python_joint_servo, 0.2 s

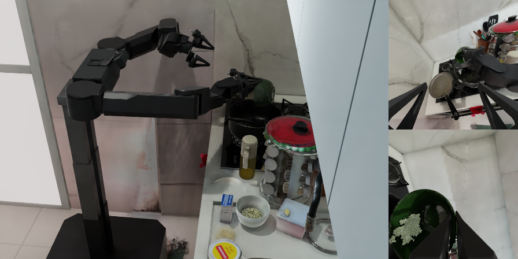R joints -88 -5 113 -63 -12 -35 45, 642 155 299, 94 32 13, -5 -24 97, 9. L joints 87 -56 -80 139 34 62 -81, 423 221 374, 94 0 -35, -12 -94 -31, 99. Camera 538 -1553 1206, -8 82 -56, 99 10 0
right.servo_j([-1.538, -0.079, 1.967, -1.106, -0.214, -0.611, 0.785])
right.gripper.move(0.009)
left.servo_j([1.522, -0.972, -1.391, 2.418, 0.588, 1.078, -1.416])
left.gripper.move(0.099)

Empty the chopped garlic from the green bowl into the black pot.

right.servo_j([-1.553, -0.086, 2.037, -1.081, -0.129, -0.614, 0.772])
right.gripper.move(0.000)
left.servo_j([1.522, -0.968, -1.398, 2.424, 0.574, 1.086, -1.426])
